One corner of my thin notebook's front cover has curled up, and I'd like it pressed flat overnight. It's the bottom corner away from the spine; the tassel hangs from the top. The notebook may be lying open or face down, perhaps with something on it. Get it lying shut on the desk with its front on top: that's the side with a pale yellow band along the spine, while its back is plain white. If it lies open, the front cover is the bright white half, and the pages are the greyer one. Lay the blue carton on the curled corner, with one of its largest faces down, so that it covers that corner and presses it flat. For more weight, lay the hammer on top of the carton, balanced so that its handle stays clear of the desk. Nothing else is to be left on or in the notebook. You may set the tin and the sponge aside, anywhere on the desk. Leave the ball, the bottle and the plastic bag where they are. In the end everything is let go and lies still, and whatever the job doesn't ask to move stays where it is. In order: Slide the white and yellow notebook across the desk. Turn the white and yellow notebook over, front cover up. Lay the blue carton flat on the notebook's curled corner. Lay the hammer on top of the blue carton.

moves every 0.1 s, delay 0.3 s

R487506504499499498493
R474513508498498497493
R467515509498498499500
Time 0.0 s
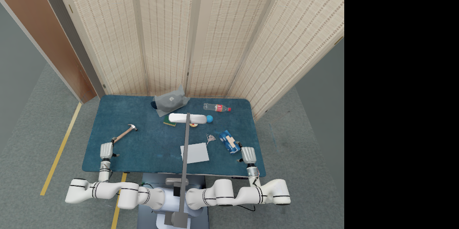C561 R623798344445576535491453588105e635724271 L413805352540576550480454586105e397733275

R468515509498499498493
R467515510497498498493
R468514510497498498500
R469514509498498498494
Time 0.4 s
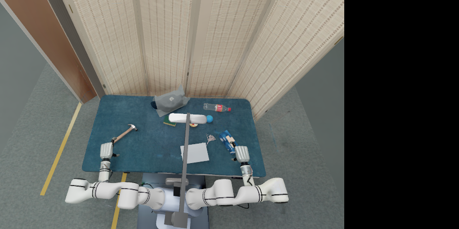C561 R613803347448579532487456589098e635727273 L413805352540576550480454586105e397733275

R467515509498498499493
R467515509497499498500
R467515509497499498493
R467515510498498498493
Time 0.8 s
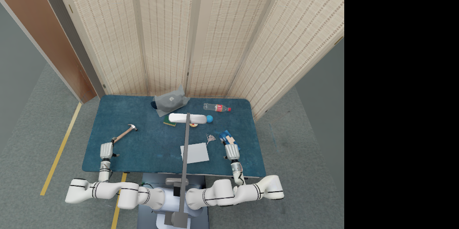C561 R601809351452583528482460590089e634734277 L413805352540576550480454586105e397733275

R468515509498498498500
R467514509497498499494
R466515509497498498493
R467514509498498498500
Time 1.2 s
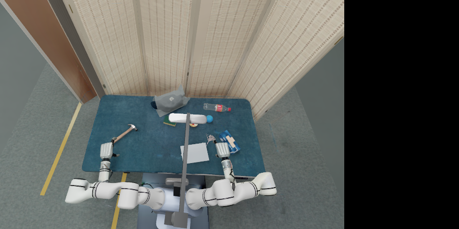C561 R590815355455586524479464591080e632741282 L413805352540576550480454586105e397733275

R467515509498498498494
R468516510498499498493
R468515509497499498500
R471517508498499498500
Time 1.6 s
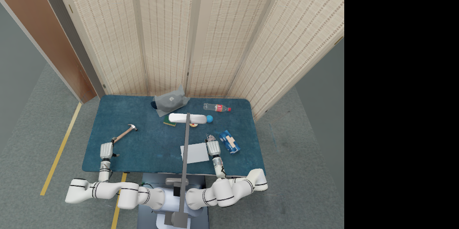C561 R577821358458589519475468591073e627751288 L413805352540576550480454586105e397733275

R473520508499499499500
R476520507498499499500
R485511504
R491511502
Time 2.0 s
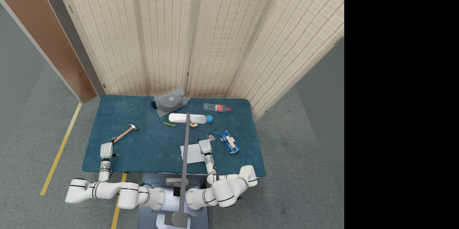C561 R563829363463591516472473592066e619761295 L413805352540576550480454586105e397733275

R493514503
R491514502
R492511501
R493509500
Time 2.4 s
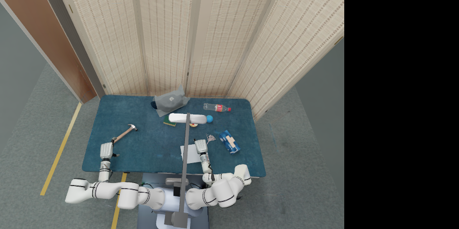C561 R558835364463592514471474592066e613766297 L413805352540576550480454586105e397733275

R494507500
R495507501
R495507501
R494506500
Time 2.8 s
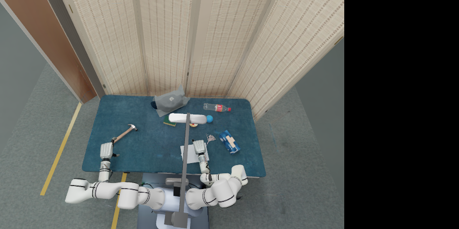C561 R556840365463592514471474592066e609769297 L413805352540576550480454586105e397733275

R495505500
R497503500
R498501500
R498500500
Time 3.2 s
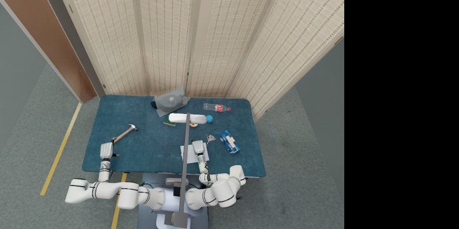C561 R555842365463592514471474592066e608771297 L413805352540576550480454586105e397733275

R498500500
hold
hold
hold
hold
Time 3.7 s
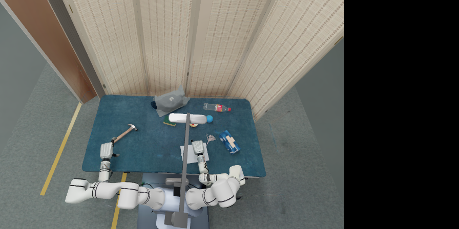C561 R554843365463592514471474592066e607771297 L413805352540576550480454586105e397733275

R500503500
R500505500
R500506500
R500506500
R500506499
R499506499
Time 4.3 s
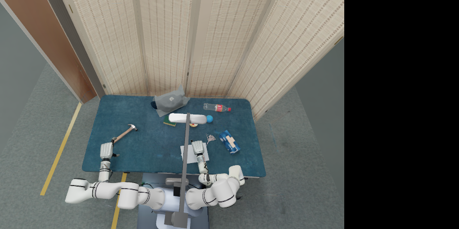C561 R554844366463592514471474592066e606772297 L413805352540576550480454586105e397733275

R500506500
R500506500
R500506500
R500500500
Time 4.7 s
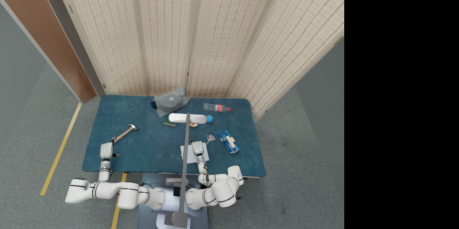C561 R554846365463592514471474592066e605773297 L413805352540576550480454586105e397733275

R500500500500500500500
hold
hold
R501503499
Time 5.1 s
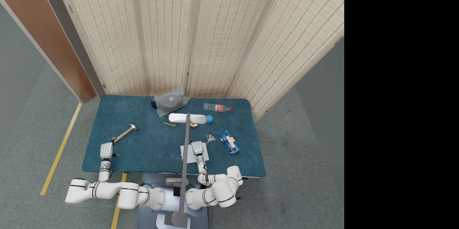C561 R554847366463592515471473592066e604774297 L413805352540576550480454586105e397733275

R501504499
R509504487
R517504473
R521505469
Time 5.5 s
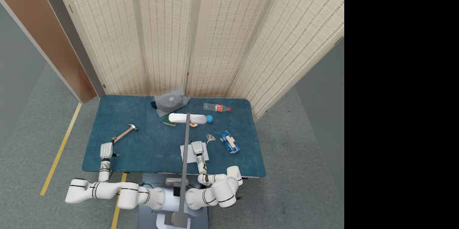C561 R554847366462591515471473592066e604774297 L413805352540576550480454586105e397733275

R521505469
R522505467
R522505468
R522505468
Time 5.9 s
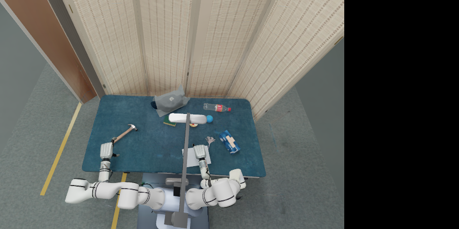C561 R558847357462591516471471591065e608773291 L413805352540576550480454586105e397733275

R521505468
R520505470
R514505480
R512505483
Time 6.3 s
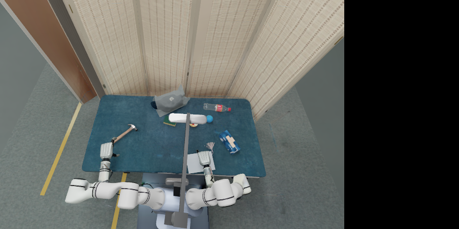C561 R566847345462591516471471591065e613772285 L413805352540576550480454586105e397733275

R512505483
R512505483
R511505486
R509505488
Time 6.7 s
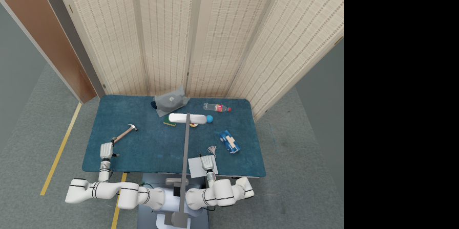C561 R570847338461591516471471591065e616771280 L413805352540576550480454586105e397733275

R509505489
R508505490
R508505490
R508505490
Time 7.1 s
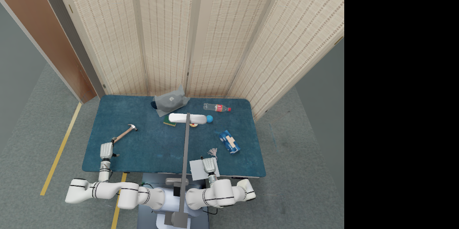C561 R572847334461591516471471591065e617771277 L413805352540576550480454586105e397733275

R507505491
R506505494
R504505495
R504504496
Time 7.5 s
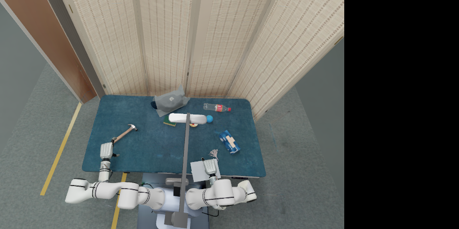C561 R574847331461591516471471591065e617770276 L413805352540576550480454586105e397733275

R504504496
R504504497
R503504497
R503504497
R503504497
R504496489501500500500
R505488481503500501500
R506488473507501502500
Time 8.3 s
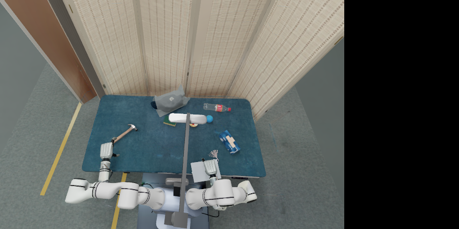C561 R574847330462591516471471591065e618770275 L413805352540576550480454586105e397733275

R506491468511501503500
R503494467510500503500
R502501471509500503500
R503510472509500503500
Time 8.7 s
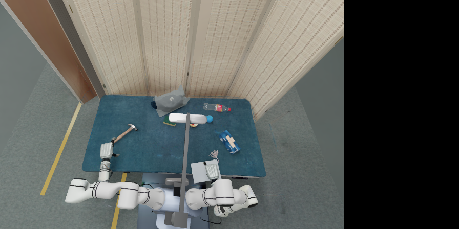C561 R576844324461590521471467590065e618770270 L413805352540576550480454586105e397733275

R501519484505501501500
R499523497
R498515511
R497506519
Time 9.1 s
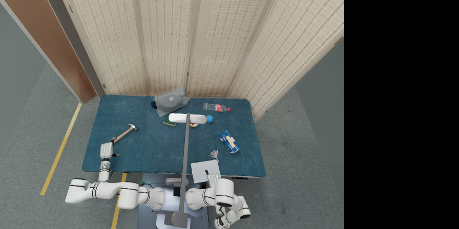C561 R577847310456584533473453584065e607778256 L413805352540576550480454586105e397733275

R497497520
R498493516
R501485509
R502479503e523485500
